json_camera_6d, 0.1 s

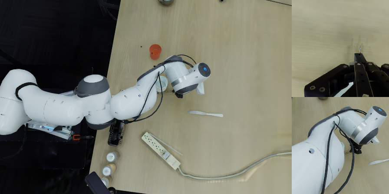R 173 -36 1178, -25 24 94, 0 97 -25, 2. Camera 1166, 0 -24 -97
{"arm": {"position": [0.173, -0.036, 1.178], "rotation": [0.968, 0.058, 0.243, 0.004, 0.968, -0.250], "gripper": 0.002}}

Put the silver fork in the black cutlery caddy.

{"arm": {"position": [0.164, -0.038, 1.141], "rotation": [0.974, 0.100, 0.204, -0.039, 0.958, -0.285], "gripper": 0.000}}
